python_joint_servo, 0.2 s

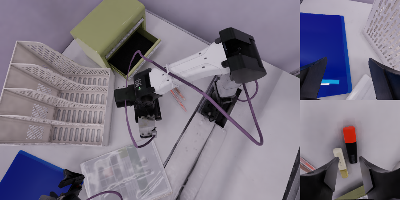R joints 40 104 71 -57 -14 -89, 242 -91 62, -15 18 -97, 77 64 0, 44. L joints 4 86 12 63 2 -7, 359 320 96, 98 2 -19, 5 -99 12, 87. Camera 150 21 736, 14 -21 -97, -85 -53 -1
right.servo_j([0.703, 1.809, 1.247, -1.001, -0.236, -1.552])
right.gripper.move(0.044)
left.servo_j([0.065, 1.495, 0.206, 1.101, 0.040, -0.118])
left.gripper.move(0.087)

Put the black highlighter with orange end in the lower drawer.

right.servo_j([0.719, 1.818, 1.271, -1.034, -0.248, -1.591])
